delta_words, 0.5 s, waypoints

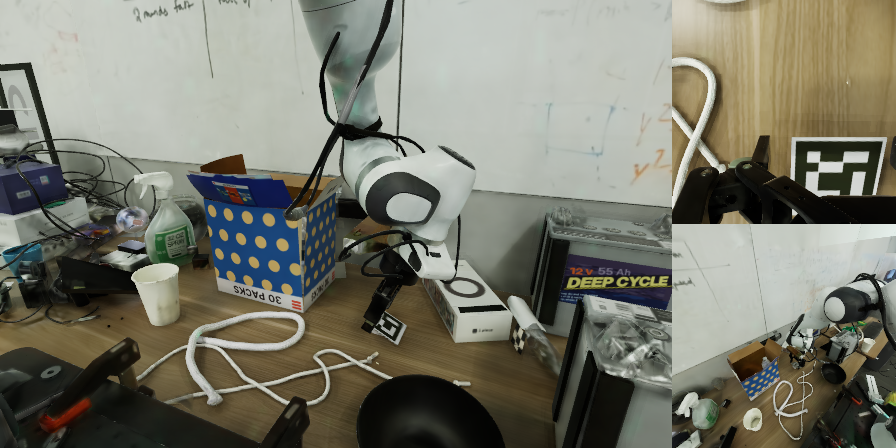R 66 420 606, -35 92 15, 42 1 91, 83. Camera 451, -1 35 94, 100 2 0

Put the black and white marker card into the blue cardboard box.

R right 1 down 11 away 5 tipaway 0 close 40
